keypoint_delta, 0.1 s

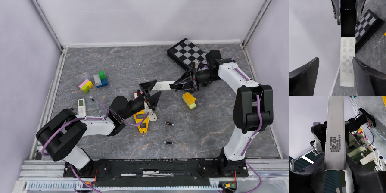R 116 740 472, -96 28 -4, 27 84 -47, 29. L 31 738 460, 87 -10 48, 32 86 -39, 57. Camera 955, -3 87 49, 100 3 0

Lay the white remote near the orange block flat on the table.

R500499498503511496497492506 L499513496496525498502518509
